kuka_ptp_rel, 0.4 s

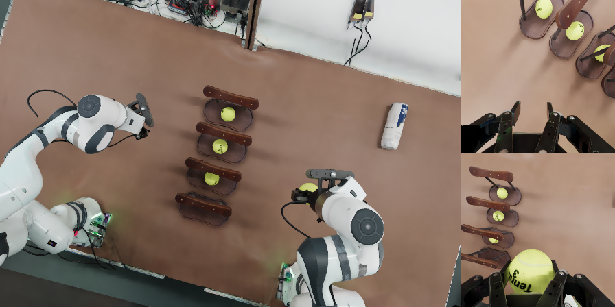R joints 19 -32 5 -122 6 100 12, 368 -323 486, 10 12 -99, 23 -97 -9, 64. L joints -21 -11 -4 -137 -11 134 36, 445 307 254, 4 -17 -98, -80 -60 7, 46. Camera 367 -64 1436, 6 1 -100, 28 -96 1

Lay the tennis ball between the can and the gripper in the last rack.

R: PTP_REL {A1 6.12, A2 4.71, A3 3.73, A4 3.22, A5 -3.01, A6 3.11, A7 -17.59}
R: GRIP(23.9)
L: GRIP(45.3)
